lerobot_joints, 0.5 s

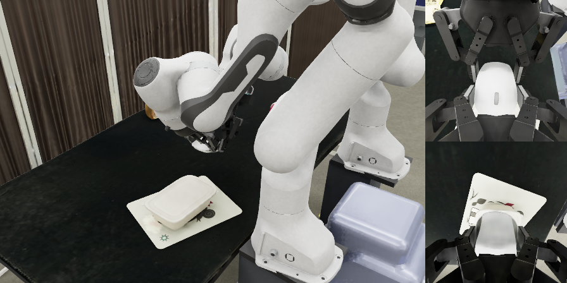R joints 73 -1 -16 -148 62 163 42, 278 170 155, 0 47 -88, -100 -5 -2, 59. L joints 16 -32 -1 -172 -42 123 86, 277 209 172, 2 -57 -82, -100 -6 1, 57. Camera -356 947 781, 54 -66 -53, -78 -63 0
{"right_j1.pos": 72.9, "right_j2.pos": -0.6, "right_j3.pos": -15.5, "right_j4.pos": -148.2, "right_j5.pos": 61.7, "right_j6.pos": 163.0, "right_j7.pos": 42.1, "right_grip.pos": 69, "left_j1.pos": 15.8, "left_j2.pos": -32.1, "left_j3.pos": -1.1, "left_j4.pos": -171.6, "left_j5.pos": -42.5, "left_j6.pos": 122.8, "left_j7.pos": 85.6, "left_grip.pos": 67}

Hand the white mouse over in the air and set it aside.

{"right_j1.pos": 71.7, "right_j2.pos": -5.1, "right_j3.pos": -15.8, "right_j4.pos": -150.4, "right_j5.pos": 53.8, "right_j6.pos": 162.1, "right_j7.pos": 47.9, "right_grip.pos": 95, "left_j1.pos": 21.3, "left_j2.pos": -29.5, "left_j3.pos": 2.2, "left_j4.pos": -167.9, "left_j5.pos": -36.9, "left_j6.pos": 118.9, "left_j7.pos": 89.1, "left_grip.pos": 20}
